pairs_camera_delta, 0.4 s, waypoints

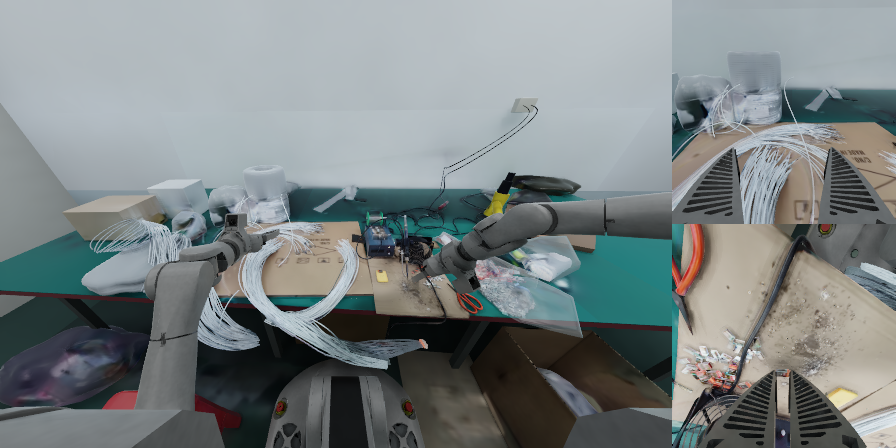R 305 205 708, -21 53 82, -89 23 -39, 16. L -290 31 733, 0 -17 99, 100 -1 0, 118. Base. Camera 573, -1 -86 -50

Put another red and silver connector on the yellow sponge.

R: position x=+6 y=-7 z=-20 rotation rx=-0.5 ry=+0.5 rz=+0.3 grip=-6 | L: position x=+0 y=+0 z=+1 rotation rx=-0.5 ry=-0.3 rz=+0.0 | base forward=+0 left=+0 turn_left=+0.0
